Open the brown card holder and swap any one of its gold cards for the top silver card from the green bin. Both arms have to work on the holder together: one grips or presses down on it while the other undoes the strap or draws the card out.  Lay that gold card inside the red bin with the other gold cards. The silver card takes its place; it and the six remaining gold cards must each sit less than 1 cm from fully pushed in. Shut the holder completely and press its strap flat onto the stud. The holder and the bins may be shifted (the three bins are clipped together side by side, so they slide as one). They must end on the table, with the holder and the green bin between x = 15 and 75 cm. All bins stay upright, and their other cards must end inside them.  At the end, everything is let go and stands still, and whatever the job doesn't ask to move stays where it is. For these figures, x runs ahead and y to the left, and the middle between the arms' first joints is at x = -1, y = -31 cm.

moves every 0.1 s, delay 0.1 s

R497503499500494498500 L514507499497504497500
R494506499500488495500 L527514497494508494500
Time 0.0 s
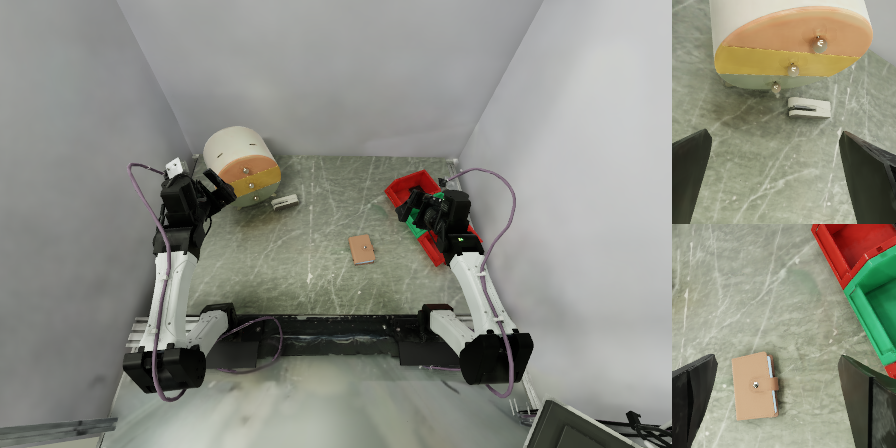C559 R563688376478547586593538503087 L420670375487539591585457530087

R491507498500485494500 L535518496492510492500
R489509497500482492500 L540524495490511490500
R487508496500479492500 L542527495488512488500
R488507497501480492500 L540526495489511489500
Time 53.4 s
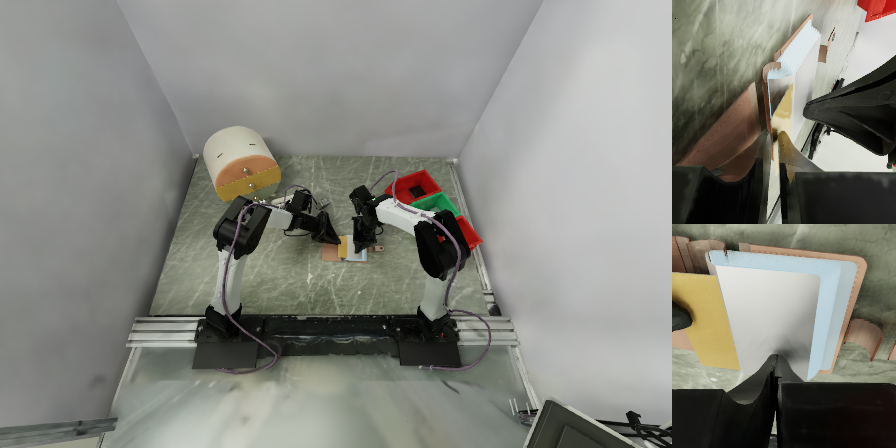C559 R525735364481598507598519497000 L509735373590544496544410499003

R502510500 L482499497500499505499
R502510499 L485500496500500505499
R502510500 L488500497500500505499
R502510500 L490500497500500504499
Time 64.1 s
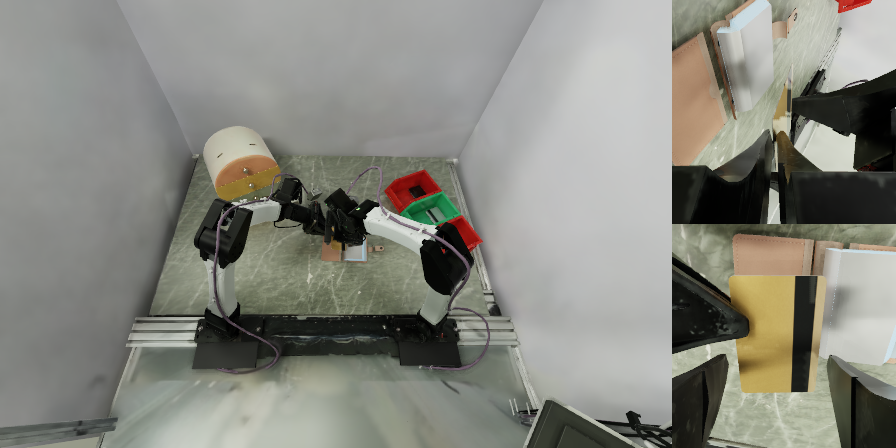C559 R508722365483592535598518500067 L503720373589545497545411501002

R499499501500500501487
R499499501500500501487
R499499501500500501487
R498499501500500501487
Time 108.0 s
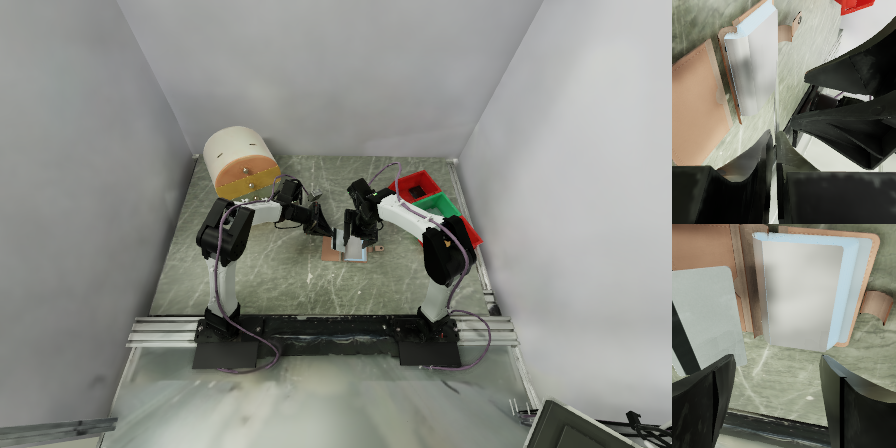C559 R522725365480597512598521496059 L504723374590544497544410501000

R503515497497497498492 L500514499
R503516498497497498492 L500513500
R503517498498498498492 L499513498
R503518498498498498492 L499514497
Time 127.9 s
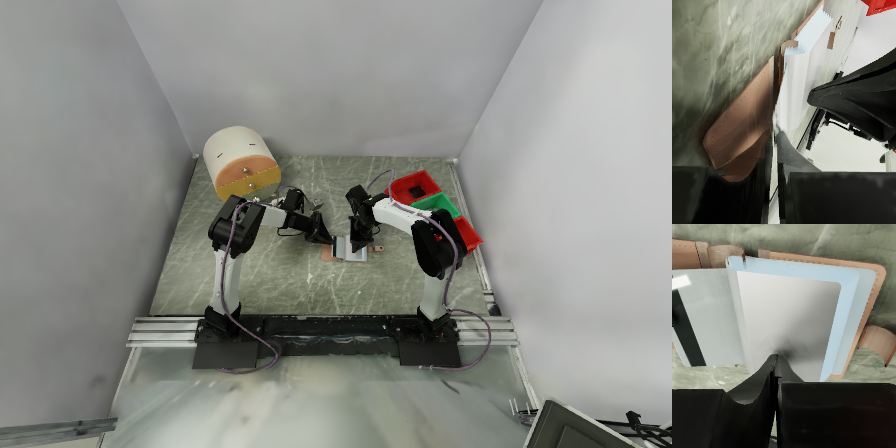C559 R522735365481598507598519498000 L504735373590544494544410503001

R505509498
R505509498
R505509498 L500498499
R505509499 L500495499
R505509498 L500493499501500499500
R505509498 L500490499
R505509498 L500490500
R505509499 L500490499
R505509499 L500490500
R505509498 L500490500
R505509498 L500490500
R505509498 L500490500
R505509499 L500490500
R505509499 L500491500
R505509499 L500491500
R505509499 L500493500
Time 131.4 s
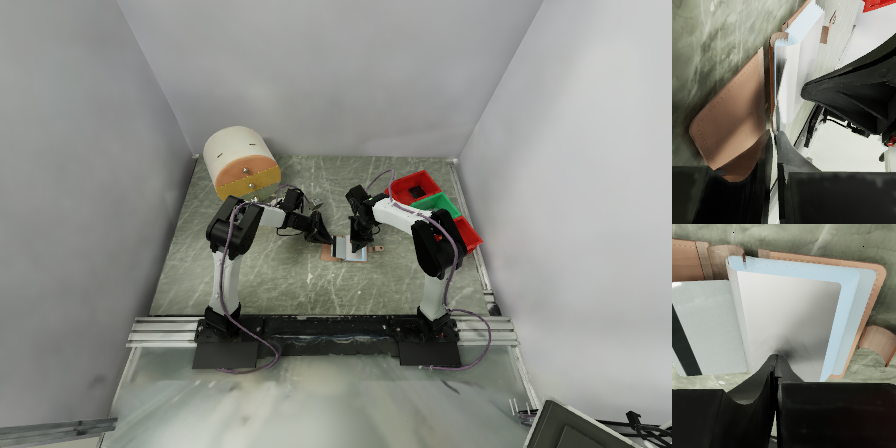C559 R522735365481598507598519498000 L504733372590544494544410502001

R505509498500501497500 L503495503504500499500
R505509499 L503496502503500499500
R505509499500501497500 L503496502503500500500
R505509499 L502496502
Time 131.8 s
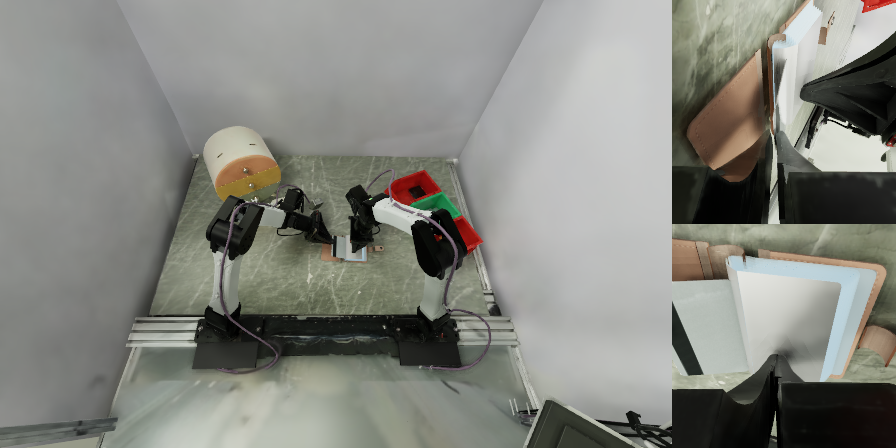C559 R522735365481598507598519498000 L504733372590543495543410501001

R505509499 L501496502
R505509499500501497500 L501498503
R505509498 L501499502
R505509499500501497500 L500500502
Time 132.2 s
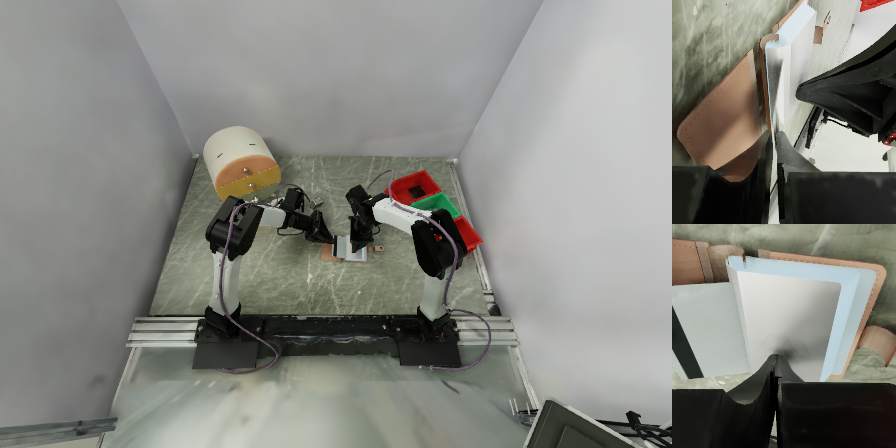C559 R522735365481598507598519498000 L505732372590543495543410500001

R505509499500501497500 L500500502
R505509499500501497500
R505509499500501497500
R505509499500501497500
R505509499500501497500
R505509499500501497500
R505509499500501497500 L498499501
R505509499500501497500 L497498502500499500500
R505509499500501497500 L497498501
R505509499500501497500 L497498501
R505509499500501497500 L500497501501500499500
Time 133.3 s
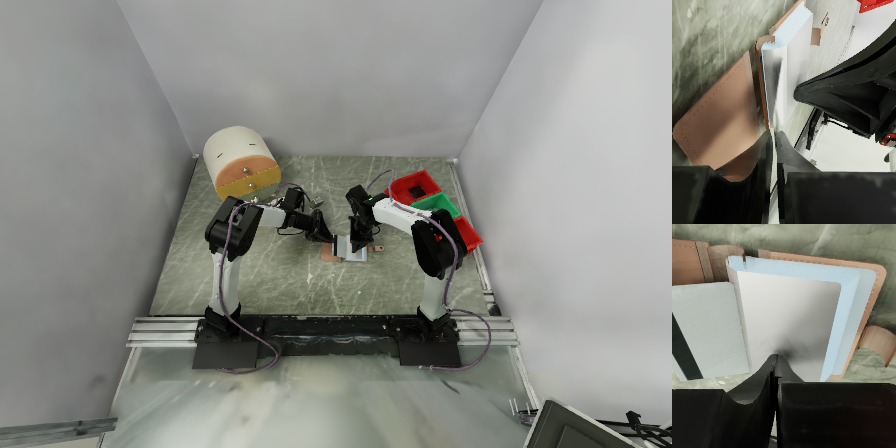C559 R522735365481598507598519498000 L505731373590543496543410499001

R505509499500501497500 L502497501
R505509498500501497500 L502498501
R505509499500501497500 L501498501
R505509499500501497500
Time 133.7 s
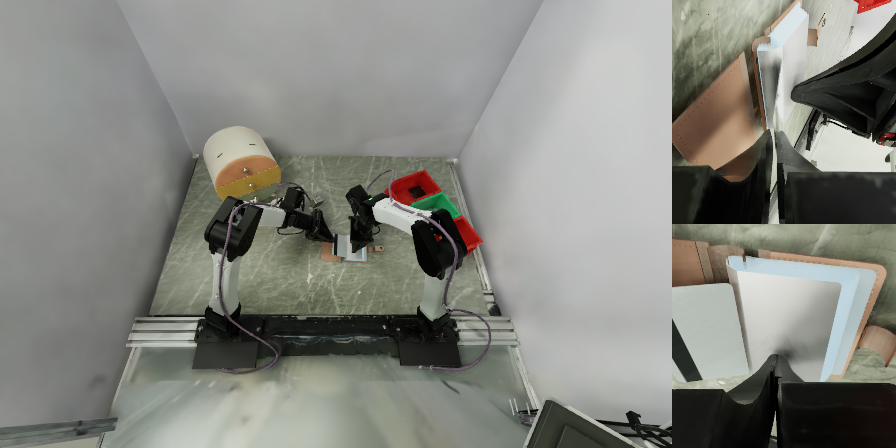C559 R522735365481598507598519498000 L505731373590543496543410498001

R505509499500501497500
R505509498500501497500
R505509499500501497500
R505509499500501497500
R505509499500501497500
R505509499500501497500
R505509499500501497500
R505509499500501497500
R505509499500501497500 L501501501
R505509499500501497500 L501504501500500500500
R505509499500501497500 L501504501
R505509499500501497500 L500504500
R505509499500501497500 L500504500
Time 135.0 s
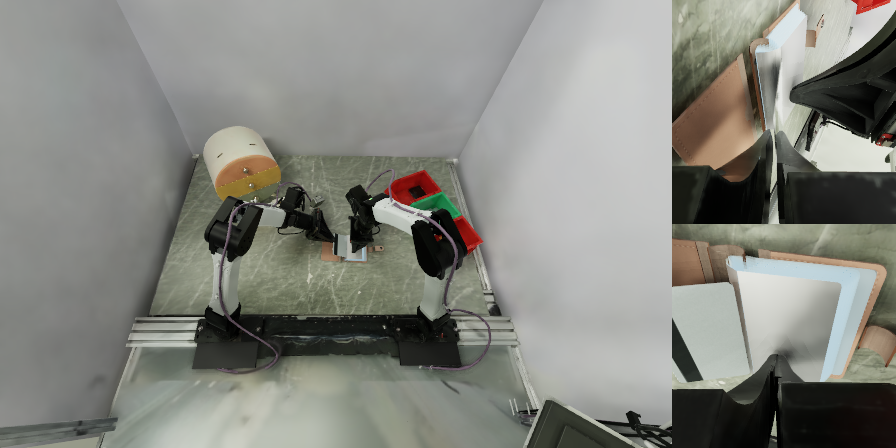C559 R522735365481598507598519498000 L505731373590542496542409498000

R505509498500501497500 L500504499
R505509499500501497500 L500504499
R505509499500501497500 L500505499
R505509499500501497500 L500504499
R505509499500501497500 L500504499
R505509499500501497500 L500504499
R505509499500501497500 L500504499
R505509499500501497500 L500504499
R505509499500501497500 L500504499
R505509499500501497500 L500504499
R505509499500501497500 L500504499
R506509499500501497500 L500504499
R505509499500501497500 L500504499
R505509499500501497500 L500504499
R505509498500501497500 L500503500
R505509499500501497500 L500503500
R506509499500501497500 L500503500
R505509499500501497500 L500502500
R505509499500501497500 L499502500
R505509499500501497500 L498502499
R505509498500501497500 L498502499
R505509499500501497500 L498502499
R506509499500501497500 L498502499
R505509499500501497500 L498502499
R505509498500501497500 L498502499
R505509498500501497500 L498502499
R505509499500501497500 L498502499
R505509499500501497500 L498502499
R505509499500501497500 L498502499
R505509499500501497500 L498502499
R505509499500501497500 L499502499
R505509499500501497500 L499502498
R505509499500501497500 L499502498
R505509499500501497500 L499502499
R505509499500501497500 L499502499
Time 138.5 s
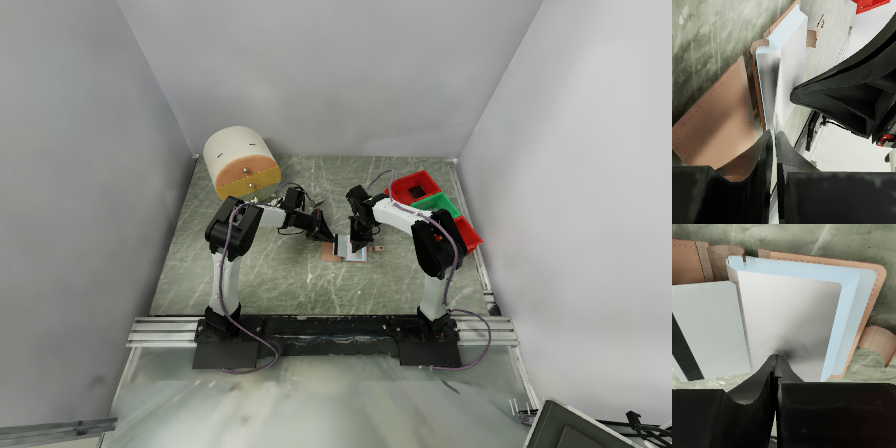C559 R522735365481598507598519498000 L505731373591542496542409498000

R505509499500501497500 L499502498
R505509499500501497500 L499501498
R505509499500501497500 L499501499
R505509499500501497500
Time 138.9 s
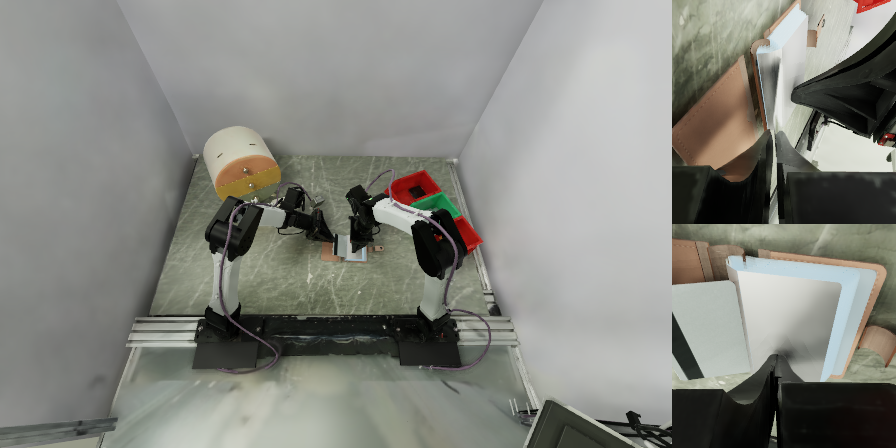C559 R522735365481598507598519498000 L505732373590542496542409498000

R505509499500501497500
R505509499500501497500
R505509499500501497500
R505509499500501497500 L502499500
R505509499500501497500 L503499500
R506509498500501497500 L502499500
R505509499500501497500 L501499501
R505509499500501497500 L502499501
R505509499500501497500
R506509499500501497500 L501499501500500500514
R505509499500501497500 L501499501500500500507
R505509499499501497500 L501499501500500500506
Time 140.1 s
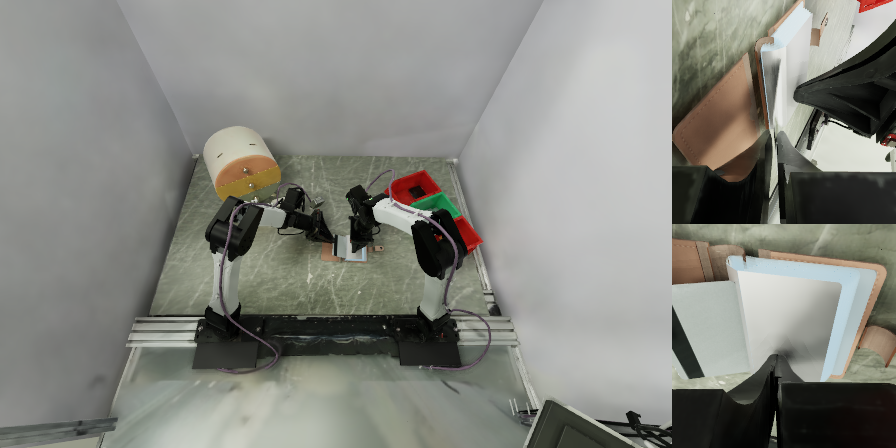C559 R522735365481598507598519498000 L505732373590543496543410498011

R505509499499501497500 L501498501
R505509499500501497500 L502498500
R505509498500501497500 L502498500
R505509498500501497500 L502498500
R505509499499501497500 L501502500
R505509499499501497500 L501505501
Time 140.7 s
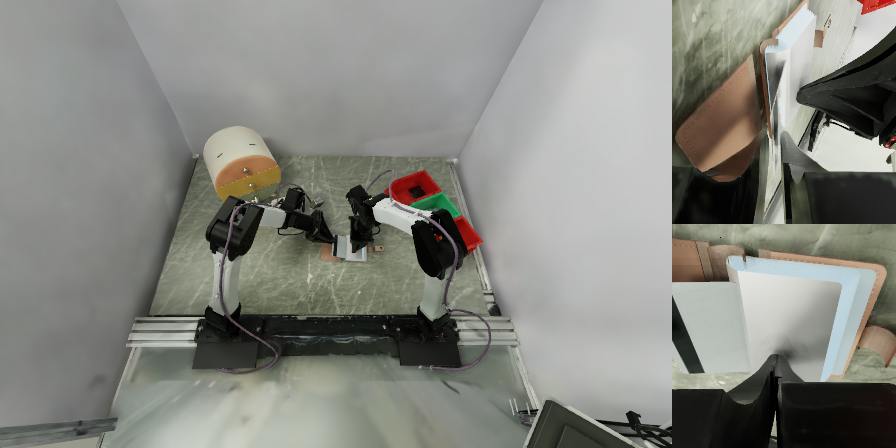C559 R522735365481598507598519498000 L505733373590543496543410499006

R505509499499501497500 L501507501
R505509498499501497500 L501504502
R505509498500501497500 L501503503
R505509498500501497500 L501503504503500498500
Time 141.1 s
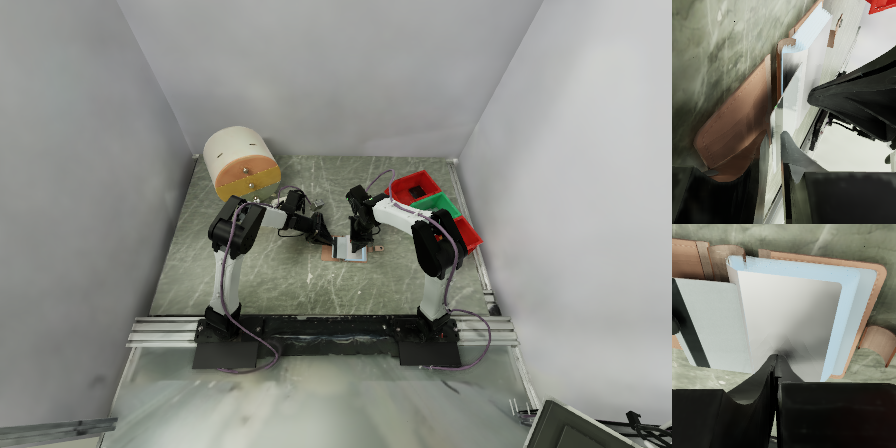C559 R522735365481598507598519498000 L505735372589544495544410501006

R505509499499501497500 L501505504503500498500
R505509499499501497500 L501505504502500498500
R505509499500501497500 L501502503
R505509498500501497500 L501499503502500498500
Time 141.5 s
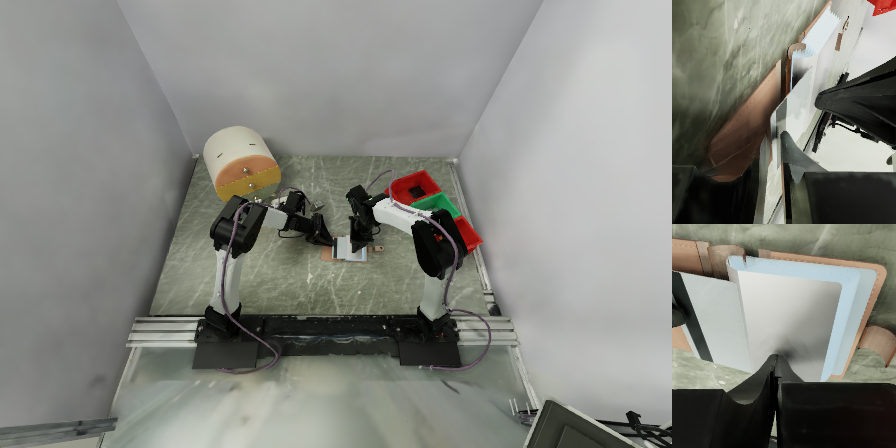C559 R522735365481598508598519498000 L505738372590544495544410501006

R505509499500501497500 L501497503503500498500
R505509499500501497500 L501498503503501498500
R505509499499501497500 L501498503503501498500
R505509499499501497500 L500498502
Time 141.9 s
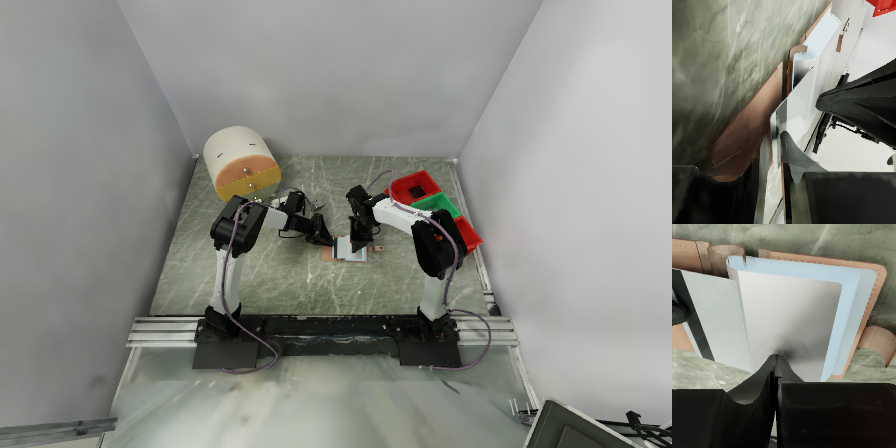C559 R522735365481598508598519498000 L505738373590544495544410500006

R506509499499501497500 L500498502
R505509499500501497500 L500498501
R505509498500501497500 L500498500
R505509498499501497500
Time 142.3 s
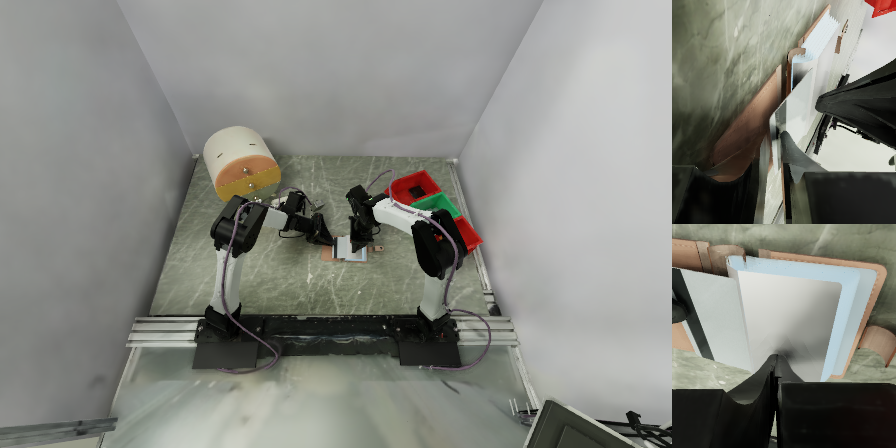C559 R522735365481598507598519498000 L505738373590544496544410499006

R505509499499501497500
R505509499500501497500
R505509498500501497500 L502498499
R505509498499501497500 L505498499500501499500
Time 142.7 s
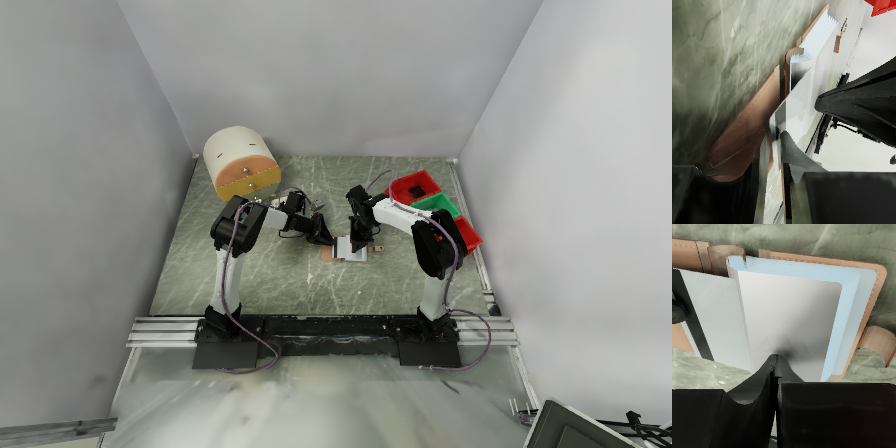C559 R522735365481598507598519498000 L505737373590543495543410499006

R506509499500501497500 L507497499501502499500
R505509499500501497500 L509497498
R505509498499501497500 L508497499
R505509498499501497500 L508497499
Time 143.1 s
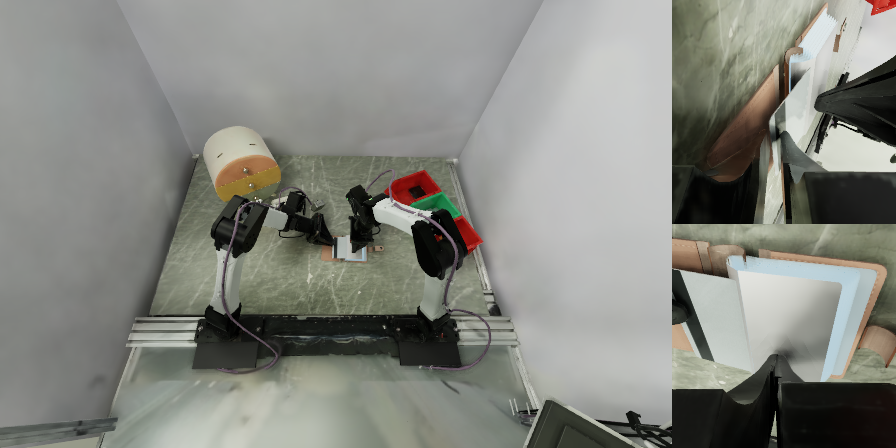C559 R522735365481598507598519498000 L505737373590543495543410498006

R505509499500501497500 L508497499
R505509498500501497500 L508497499
R505509499500501497500 L508496499
R506509499499501497500 L508496499
R506509499499501497500 L508496499
R505509499500501497500 L507496500
R505509498500501497500 L506497500
R505509498500501497500
R505509499500501497500
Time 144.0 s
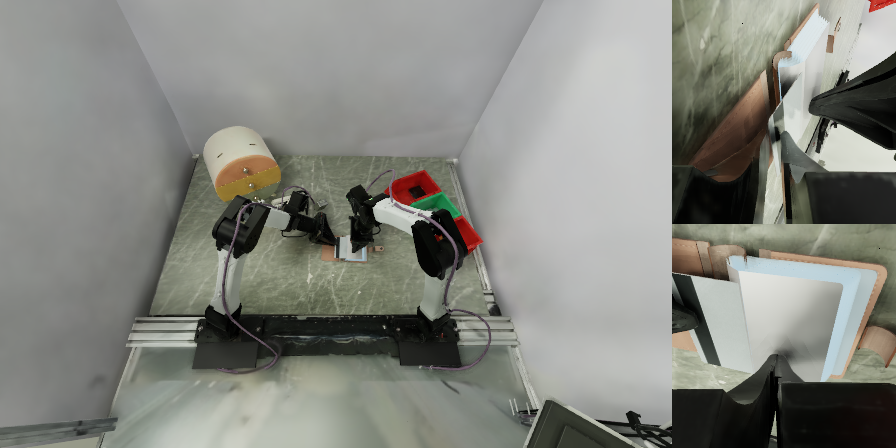C559 R522735365481598507598519498000 L508737373591542494542409496006

R505509499500501496500
R505509499500501496500
R505509499500501497500
R505509499500501497500
R505509499500501496500
